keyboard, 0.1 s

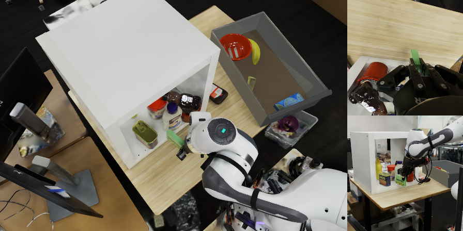R 38 921 324, -23 95 22, -66 2 -75, 19. Camera 1031, -1 90 44, 100 1 0

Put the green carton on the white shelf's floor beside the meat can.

> a3 s1 e1 x19
